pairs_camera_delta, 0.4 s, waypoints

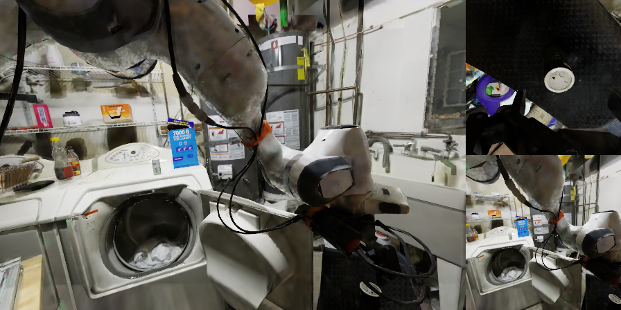R 304 265 436, 29 93 21, -23 -14 96, 83. Camera 256, -7 -98 -16

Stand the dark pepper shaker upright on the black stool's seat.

position x=+2 y=+2 z=+1 rotation rx=+0.0 ry=-0.2 rz=+0.0 grip=+1
